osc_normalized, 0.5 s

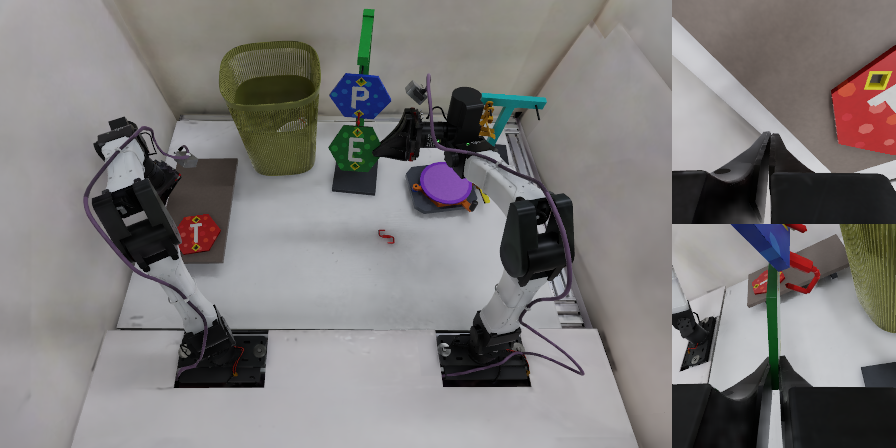R 390 -57 277, 7 100 -5, 92 -8 -39, 6. L 353 494 101, 16 -5 -99, -58 -81 -5, 0. Camera -190 44 943, 50 -1 -87, -1 -100 0

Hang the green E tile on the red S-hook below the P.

[0.046, -0.003, -0.014, 0.001, -0.001, -0.004, 1.00, 0.000, 0.000, 0.000, 0.000, 0.000, 0.000, 1.00]
